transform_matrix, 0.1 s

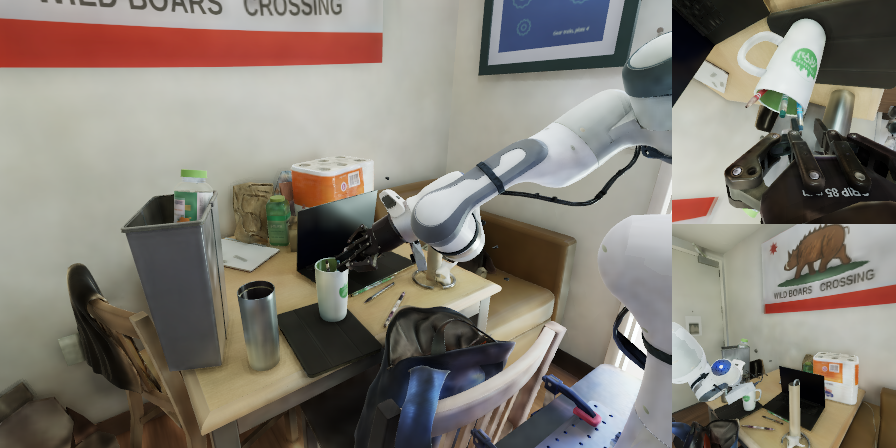R 621 87 193, 56 58 -60, -83 44 -34, 27. Camera -49 512 597, 80 -49 -36, -53 -85 -3
matrix: -0.067 -0.829 0.555 0.621 -0.687 0.442 0.577 0.087 -0.724 -0.343 -0.599 0.193; gripper: 0.027

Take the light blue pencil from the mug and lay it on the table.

matrix: -0.060 -0.824 0.564 0.632 -0.681 0.447 0.580 0.089 -0.730 -0.349 -0.587 0.186; gripper: 0.028
